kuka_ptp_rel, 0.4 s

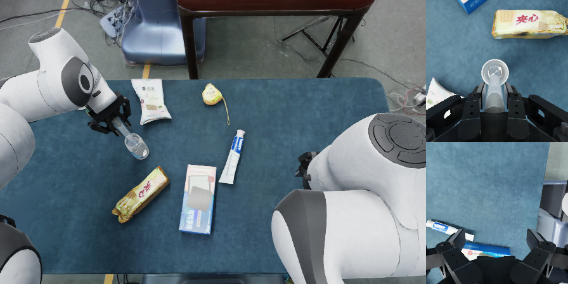R joints 0 -41 0 -154 1 114 44, 333 -244 309, 2 1 -100, -100 -2 -2, 85. L joints -4 22 6 -106 -13 116 100, 585 235 168, -19 -17 -97, -70 71 1, 28. Camera 223 -50 887, 39 0 -92, -3 -100 -2

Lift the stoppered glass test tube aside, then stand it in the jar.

L: PTP_REL {A1 -0.11, A2 -0.30, A3 0.24, A4 0.49, A5 0.09, A6 -0.89, A7 -0.19}
L: GRIP(0.4)
